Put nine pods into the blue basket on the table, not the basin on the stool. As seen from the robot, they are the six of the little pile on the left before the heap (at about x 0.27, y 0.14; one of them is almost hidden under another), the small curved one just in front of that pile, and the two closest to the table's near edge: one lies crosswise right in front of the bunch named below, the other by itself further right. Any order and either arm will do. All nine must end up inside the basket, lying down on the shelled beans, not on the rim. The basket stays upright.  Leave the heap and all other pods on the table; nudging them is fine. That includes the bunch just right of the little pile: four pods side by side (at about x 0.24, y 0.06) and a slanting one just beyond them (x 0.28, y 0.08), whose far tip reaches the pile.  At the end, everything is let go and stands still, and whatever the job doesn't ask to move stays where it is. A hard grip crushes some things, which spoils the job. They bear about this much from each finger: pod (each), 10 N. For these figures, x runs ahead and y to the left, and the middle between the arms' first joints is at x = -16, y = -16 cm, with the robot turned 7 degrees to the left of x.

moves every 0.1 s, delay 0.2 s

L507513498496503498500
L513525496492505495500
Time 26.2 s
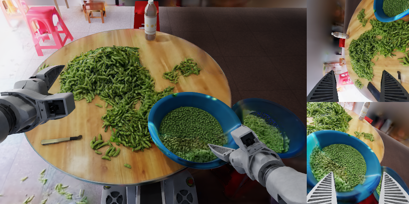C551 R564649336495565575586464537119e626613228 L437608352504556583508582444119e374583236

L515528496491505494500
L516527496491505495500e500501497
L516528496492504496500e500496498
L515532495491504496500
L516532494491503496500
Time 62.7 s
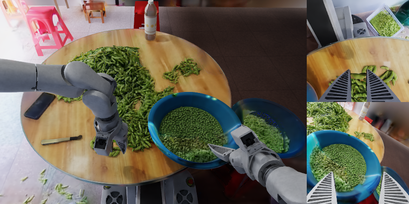C551 R564649336495565575586464537119e626613228 L469680338503600501401503516040e408547305

L534473510502496499500
L531477512502495499500
L529481512502495499500
L529484513502495500500e528485502
L530486514502495500500e530485502
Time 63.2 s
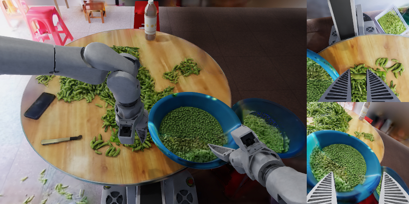C551 R564649336495565575586464537119e626613228 L487666342505600504400505508040e418540306

L531489517503495499500
L533492517502495498500
L533498517502494498500
L531504516502494499500
L529512515501495499500e532505507
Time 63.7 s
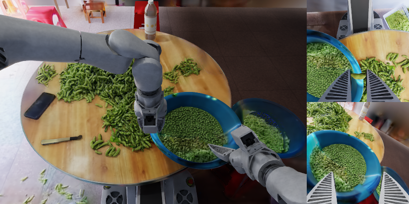C551 R564649336495565575586464537119e626613228 L502660349507600507400507500040e431537309

L528517516501495499500e532509507
L525522516502495499500
L523526513501495498500
L519530511501496498500
L516532512501496499500
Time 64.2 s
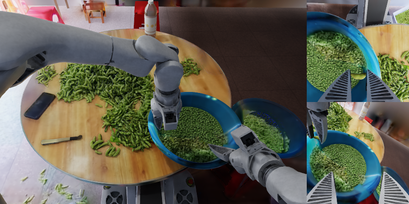C551 R564649336495565575586464537119e626613228 L515667356508599510401509491040e444541313

L513531510501497499500
L510528508
L506523506501499500500
L504513505
L503511505
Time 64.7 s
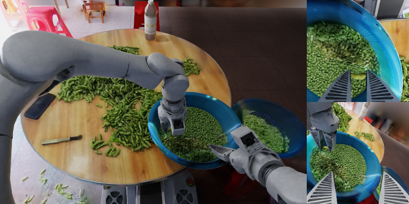C551 R564649336495565575586464537119e626613228 L522681360509599511402511486040e451550317

L503511506
L502512505
L502510505
L501508505
L501507504
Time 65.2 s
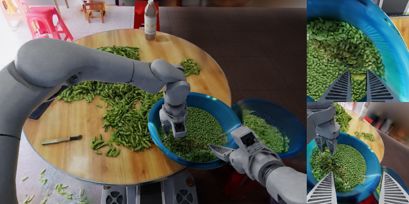C551 R564649336495565575586464537119e626613228 L524686361509599511402511486040e454554318

L501507504
L501506505
L501506505
L501505504
L500503503501500500506
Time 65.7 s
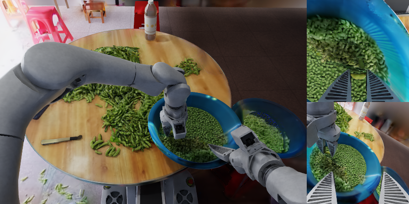C551 R564649336495565575586464537119e626613228 L524689361509599511402511486040e455556319

L500502504501499500506e498505502
L500501504e498505502
L499501502
L499501503
L499501503
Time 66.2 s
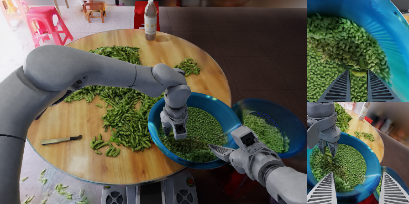C551 R564649336495565575586464537119e626613228 L525690362509599511402511485044e455558319

L500500502
hold
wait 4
L497488500499498500500
L494477499499496500500
L489467498498492500473
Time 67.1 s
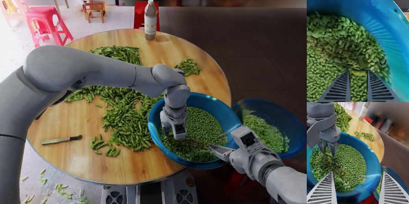C551 R564649336495565575586464537119e626613228 L524689362509599512402511485044e454557319

L486461497498489500473
L479456498498487500488
L472454497498488500500
L467461497499488500500
L466468496499487499500
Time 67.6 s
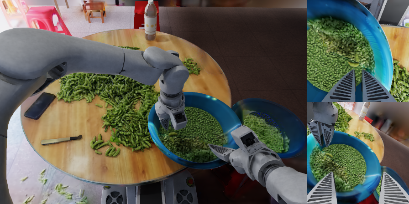C551 R564649336495565575586464537119e626613228 L517672360508599509406510469016e446547316

L465479494498487500500
L463487494498488500500
L463496493498488500500
L464500493498487500500
L466505493498487500500e480493490
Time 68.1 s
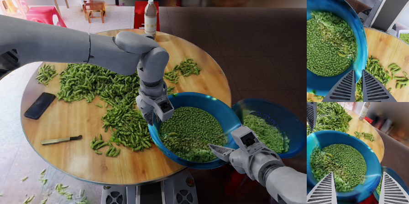C551 R564649336495565575586464537119e626613228 L500661357506599508414510449017e431538310

L467508493498488500500e482495491
L469510494498488500500
L469512494498488500500
L470515493498488500500
L471517493498487500500
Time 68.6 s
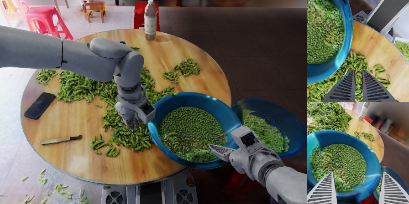C551 R564649336495565575586464537119e626613228 L483665354504600506427507432017e421537306

L471519493498487500500
L472520493498488500500
L473522492498488500500
L473523492497488500500
L474524491497487500500
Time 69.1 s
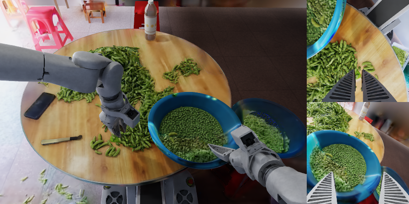C551 R564649336495565575586464537119e626613228 L469674352502600505444505417017e413541304

L475525492498487500500e482520500
L475525492498489501500e482521499
L475526492498490501500
L478525493499494500500
L481521494499497500500
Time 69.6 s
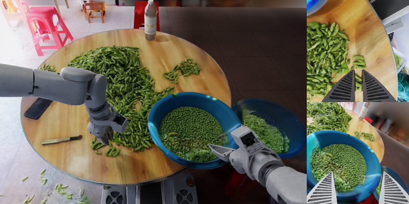C551 R564649336495565575586464537119e626613228 L456686349501600502462502408017e405548303

L486517495499498500500
L493510497
L494508498
L493508499
L493509498
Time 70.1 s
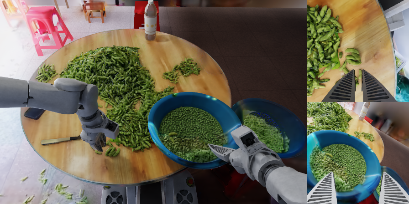C551 R564649336495565575586464537119e626613228 L448694346500600501467501406017e402553303

L494507499e493507497
L495506499e493507497
L497506497
L497505497
L497504498
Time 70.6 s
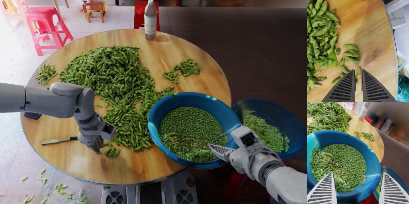C551 R564649336495565575586464537119e626613228 L445697346500600501467501406017e399556302

L496505498
L497504499
L499502499
hold
hold
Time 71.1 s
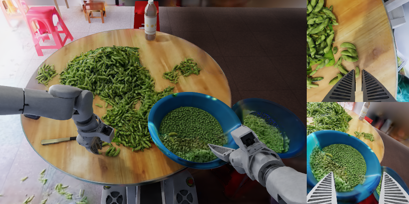C551 R564649336495565575586464537119e626613228 L444699345500600501467501406017e399557302

hold
L500505501
L500508503500499499500
L500508502
L501506500
L501505500
L501504500
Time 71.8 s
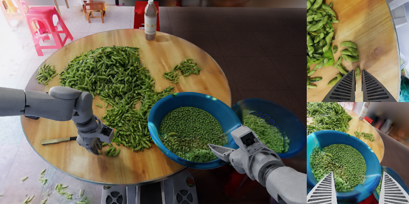C551 R564649336495565575586464537119e626613228 L443702346500600501468501405017e399558302

L501504501
L501504501
L501503501
L502502501
L502502501
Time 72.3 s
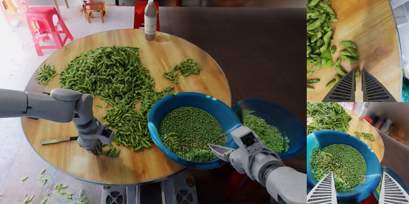C551 R564649336495565575586464537119e626613228 L443704346501600501468501405017e399560303

L501502501
L501501501500500500493
L501500501500500500493
L501500501500500500495
hold
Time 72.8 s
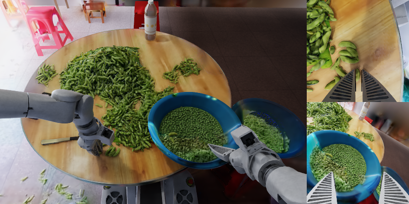C551 R564649336495565575586464537119e626613228 L443705346501600501468501405013e399560303

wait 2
L501495500
L500492500
L500484499
L500479499
L500485499
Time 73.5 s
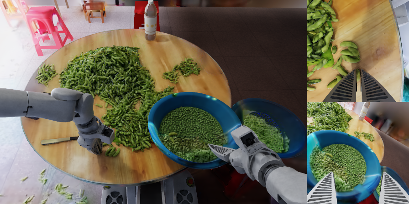C551 R564649336495565575586464537119e626613228 L443703346500600501468501405011e399559303

L500494499e495501496
L500499497e496504498
L499502496
L499501497
L499500498
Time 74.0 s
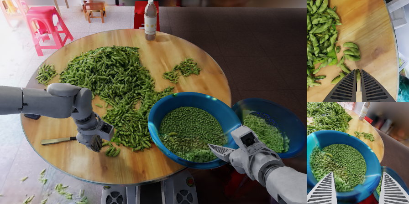C551 R564649336495565575586464537119e626613228 L444698347501600501468501405011e398558301

L499500498
hold
hold
hold
L508493499501501500500
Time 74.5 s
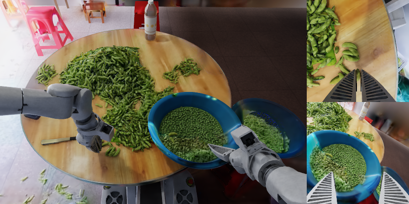C551 R564649336495565575586464537119e626613228 L444698346501600501468501405011e398557301

L516486497
L526478497501502499500
L530474495501503499500
L535470495501504499500
L538467495501503499500e511490504
L540465496501503499500e513491506
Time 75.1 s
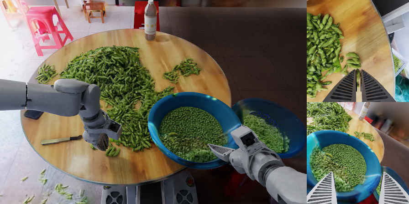C551 R564649336495565575586464537119e626613228 L454689345501600502465503406011e400553302

L539468493500503499500
L540469495500503500500
L540468498501503500500
L537472501501503500500
L534476501501503499500
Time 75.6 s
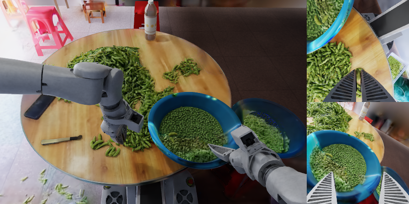C551 R564649336495565575586464537119e626613228 L474672344503600504460505408011e408547305

L533479502501503499500
L531482502501503499500
L532486503501503500500
L533488503501503500500
L535495503501503499500
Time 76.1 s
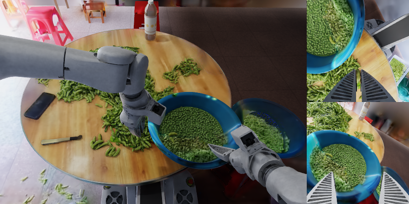C551 R564649336495565575586464537119e626613228 L491661346505600506455508411011e419542308

L535501503500503499500
L534509504500503499500
L534514504501503499500
L532520505501504499500
L530523506501504499500
